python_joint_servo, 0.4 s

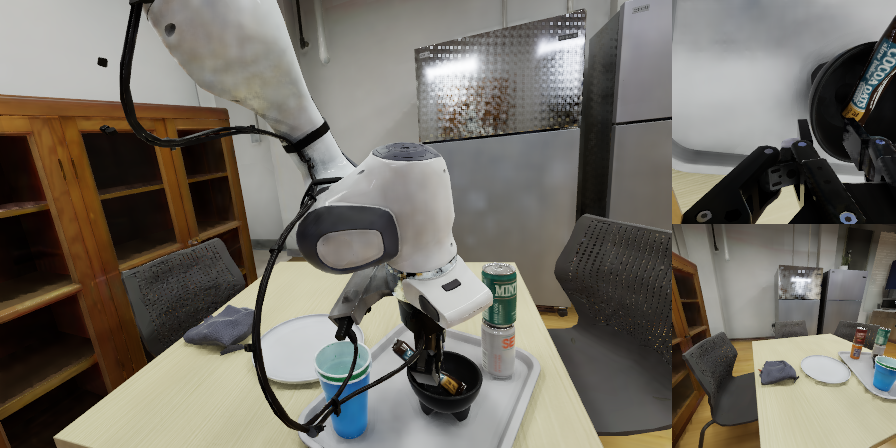R joints -17 20 -17 -137 47 165 19, 426 -322 117, 24 -4 -97, 96 -14 24, 30. Camera -18 -347 464, 92 31 -23, 29 -95 -12
arm.servo_j([-0.299, 0.357, -0.290, -2.389, 0.821, 2.887, 0.334])
arm.gripper.move(0.030)

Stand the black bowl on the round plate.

arm.servo_j([-0.348, 0.443, -0.222, -2.333, 0.911, 2.917, 0.263])
